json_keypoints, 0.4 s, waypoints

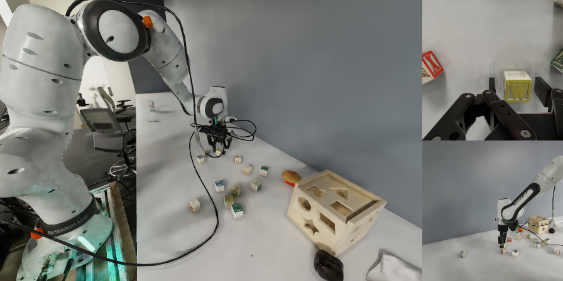R 613 65 19, 0 0 -100, -44 90 0, 55. Camera 163 -496 450, 52 73 -45, 81 -59 -4
{"arm": {"points": [613.7, 64.9, 138.9, 629.7, 30.9, 19.0, 597.0, 98.3, 18.9]}}

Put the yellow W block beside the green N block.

{"arm": {"points": [612.1, 66.2, 140.8, 628.3, 31.5, 21.1, 595.7, 99.1, 20.6]}}
